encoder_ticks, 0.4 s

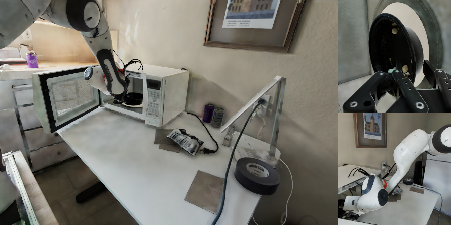R joints 19 48 15 -92 -134 158 42, 681 415 109, 78 24 -57, -55 -17 -82, 41. Camera 75 -511 461, 70 61 -37, 68 -73 8
2259,2592,2213,1003,520,3844,2530,41

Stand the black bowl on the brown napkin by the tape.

2265,2623,2211,1042,525,3855,2516,0
